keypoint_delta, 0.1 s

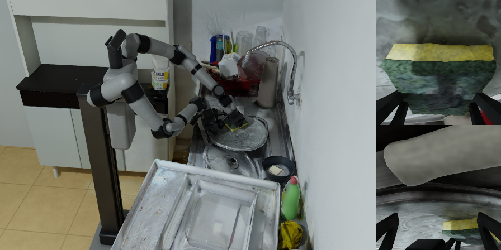R 151 1192 1718, 45 89 2, 10 -7 99, 89. L 269 1196 1776, 33 86 40, -54 -17 82, 64. Camera 1208, 0 56 83, 100 0 0

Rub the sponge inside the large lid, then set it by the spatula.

R500503499497500498497502498 L521503501534504466491487532
